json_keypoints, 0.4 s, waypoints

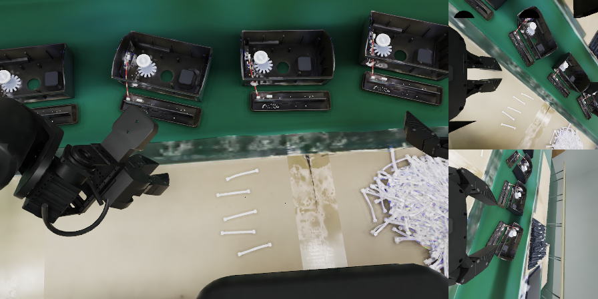R 374 -348 146, 79 21 -58, 25 -97 0, 108. L 292 160 91, 20 -24 -95, -77 -64 0, 22. Camera 149 43 778, 25 -2 -97, -8 -100 0
{"right": {"points": [279.5, -372.8, 215.7, 357.6, -286.3, 145.7, 390.0, -409.9, 145.8]}, "left": {"points": [267.6, 189.3, 204.9, 275.8, 146.7, 91.0, 308.1, 173.8, 91.0]}}

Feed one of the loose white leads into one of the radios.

{"left": {"points": [295.5, 35.9, 167.2, 275.7, 29.5, 47.3, 315.8, 39.2, 47.2]}}
